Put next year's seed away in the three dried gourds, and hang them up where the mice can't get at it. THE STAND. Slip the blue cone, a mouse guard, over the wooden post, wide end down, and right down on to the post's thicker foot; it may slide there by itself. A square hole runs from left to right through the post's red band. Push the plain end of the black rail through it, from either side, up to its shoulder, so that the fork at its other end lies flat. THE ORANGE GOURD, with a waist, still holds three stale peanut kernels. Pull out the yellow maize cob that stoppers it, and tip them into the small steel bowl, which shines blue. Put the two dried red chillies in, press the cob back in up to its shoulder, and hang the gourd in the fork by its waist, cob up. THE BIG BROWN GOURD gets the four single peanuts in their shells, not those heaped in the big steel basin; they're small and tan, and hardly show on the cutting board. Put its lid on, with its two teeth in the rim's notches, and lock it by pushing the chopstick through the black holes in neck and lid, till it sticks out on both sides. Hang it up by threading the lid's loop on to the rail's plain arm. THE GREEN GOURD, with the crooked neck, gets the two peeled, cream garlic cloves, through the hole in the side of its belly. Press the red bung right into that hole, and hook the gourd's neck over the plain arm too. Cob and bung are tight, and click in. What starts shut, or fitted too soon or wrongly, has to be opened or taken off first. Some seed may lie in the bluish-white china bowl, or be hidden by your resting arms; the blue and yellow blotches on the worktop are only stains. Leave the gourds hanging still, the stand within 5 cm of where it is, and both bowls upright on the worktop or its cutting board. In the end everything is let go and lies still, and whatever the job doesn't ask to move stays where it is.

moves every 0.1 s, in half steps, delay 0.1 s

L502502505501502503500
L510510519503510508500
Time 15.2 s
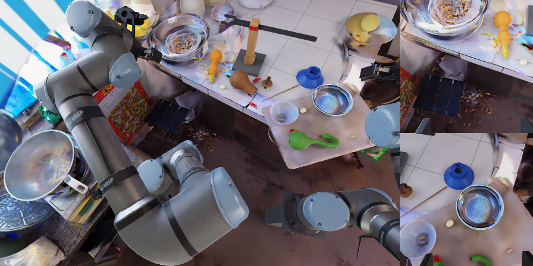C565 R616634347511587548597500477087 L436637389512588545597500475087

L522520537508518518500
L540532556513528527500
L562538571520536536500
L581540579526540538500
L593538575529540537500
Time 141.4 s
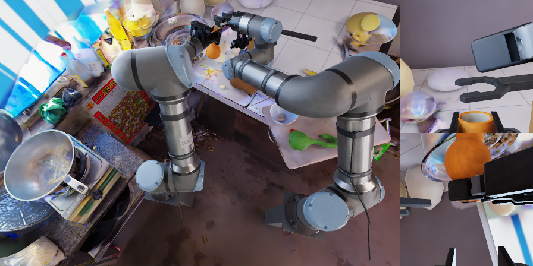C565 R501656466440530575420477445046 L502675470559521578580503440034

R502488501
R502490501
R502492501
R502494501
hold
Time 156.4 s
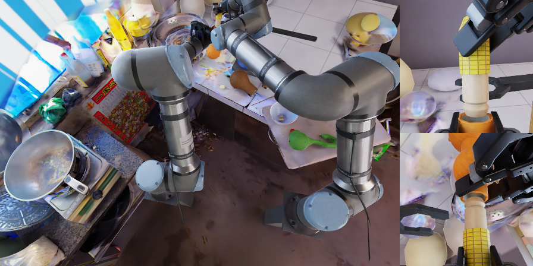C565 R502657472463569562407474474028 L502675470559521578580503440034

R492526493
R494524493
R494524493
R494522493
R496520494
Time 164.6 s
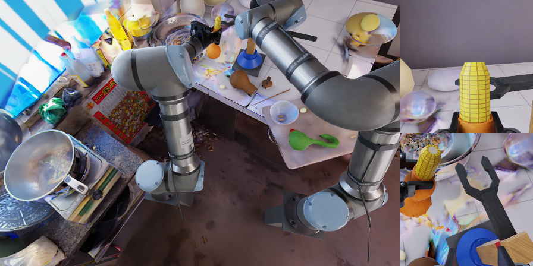C565 R533661456476587544574487566046 L502675470559521578580503440034

R514496491488530519500
R514496491489528517500
R511496494492520514500
R511496494493518512500
R509496493493518512500
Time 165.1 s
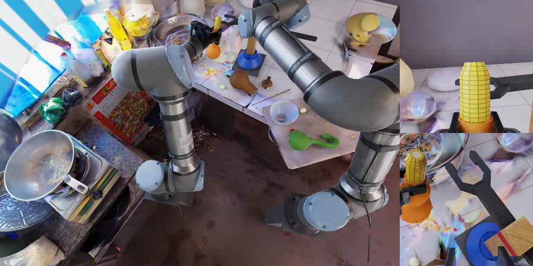C565 R535661455474587542584499555046 L502675470559521578580503440034

R509496493493518512500
R509496493493518512500
R508494495494516510500
R508494495494516510500
R508494497495514509500
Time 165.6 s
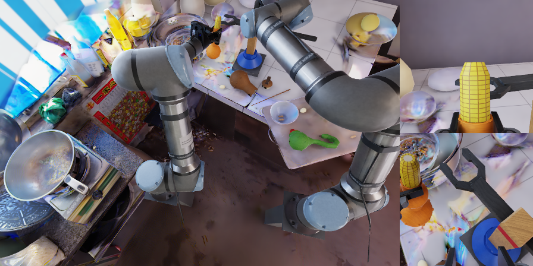C565 R536661454472587541588506547046 L502675470559521578580503440034

R508496495495514509500
R508496495495514509500
R508496495494516510500
R508496495494516510500
R508496495494516510500
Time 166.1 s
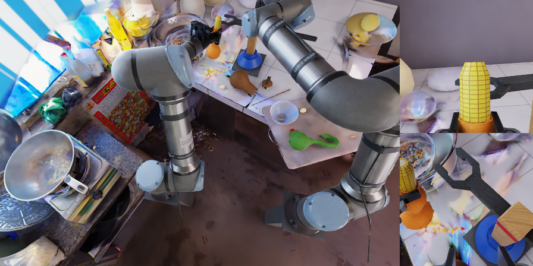C565 R537661454472587540591511541046 L502675470559521578580503440034

R508496495494516510500
R508494495495512509500
R506494496498508506500
R505494498499504504500
R504494500
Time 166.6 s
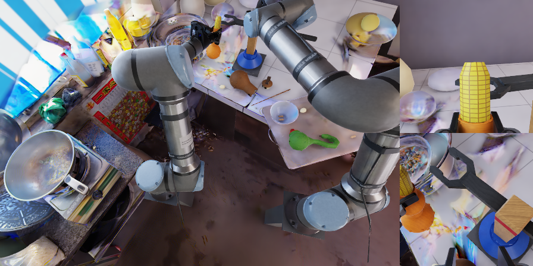C565 R537661453470587539593516534046 L502675470559521578580503440034

R503494499
R503496499
R502496501
hold
hold
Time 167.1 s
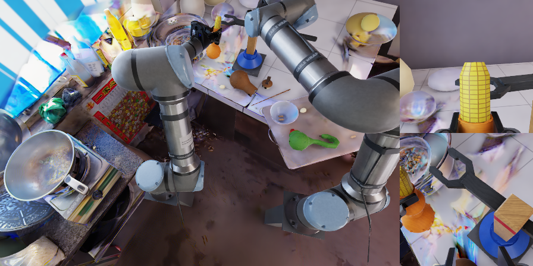C565 R538661453470587539593517533046 L502675470559521578580503440034

hold
L481484495
L446452485504496500490
L427436478507494498490
L434444481507494498490
L454460486504496500490
L473476492
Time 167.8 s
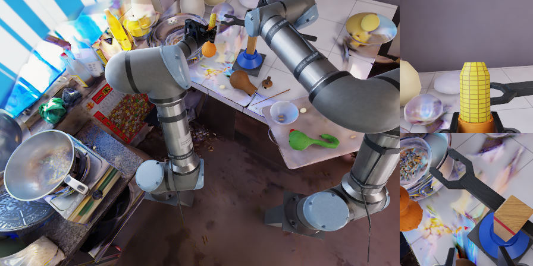C565 R538660453470587540593517533046 L495670468557519580581504441034

L487488495
L494494498
L496496499
hold
hold
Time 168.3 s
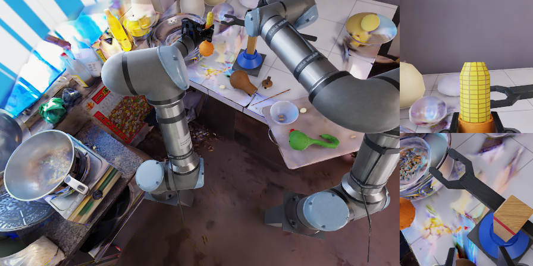C565 R538660453470587540593517533046 L493667467557518580581504442034

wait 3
L504498517503496499490
L511488556511488498490
L523474606522478493490
L539460644534468485490
L553452658541464477490
L558450645542464474490
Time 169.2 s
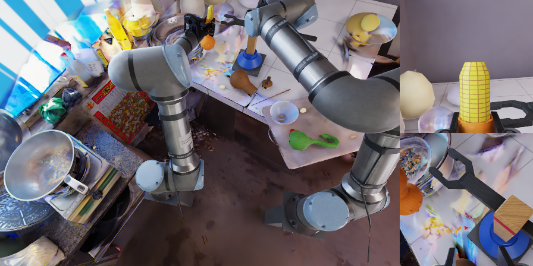C565 R538661453470587540593517533046 L495664478550511586586507449034

L554460611538470474490
L539474571527480480490
L525486540516488487490
L514494520509494493490
L507498509503498497490
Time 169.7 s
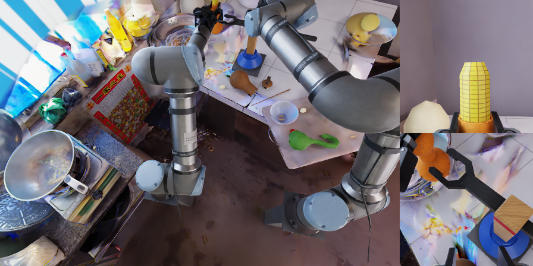C565 R538661453470587540593517533046 L501659493538491592593505462034

L505502504
L504502501
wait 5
L507498492
L517496485498498499490
L527496480
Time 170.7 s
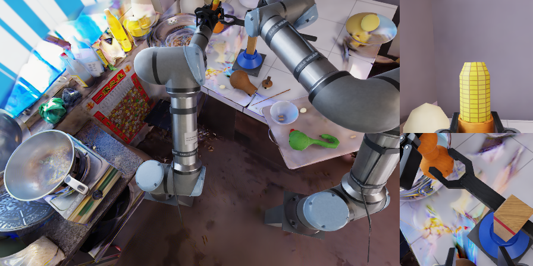C565 R538661453470587540593517533046 L502659494537489592593504463034

L536494480
L540496479
L540496479
L540496481
L537496482
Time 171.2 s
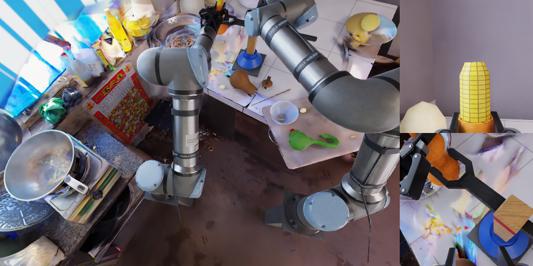C565 R538661453470587540593517533046 L508659491537490593593503464034

L533496483
L529496486
L527496487
L524496488
L521496489
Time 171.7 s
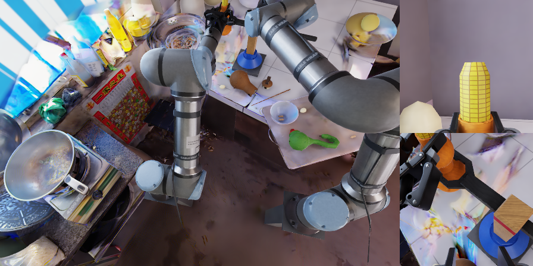C565 R538661453470587540593517533046 L513659489537490593593503464034

L518496492
L516496491
L514498492
L514498492
L513498494
